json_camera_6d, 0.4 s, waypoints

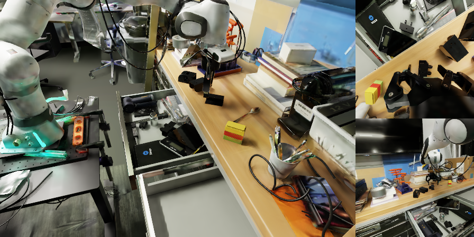R 125 -113 878, -1 76 65, 26 -62 74, 84. Camera 859, 0 -78 -63
{"arm": {"position": [0.125, -0.113, 0.878], "rotation": [-0.965, -0.180, 0.192, 0.263, -0.621, 0.738], "gripper": 0.084}}

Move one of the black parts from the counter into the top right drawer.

{"arm": {"position": [0.145, -0.122, 0.885], "rotation": [-0.959, -0.183, 0.217, 0.284, -0.599, 0.749], "gripper": 0.084}}
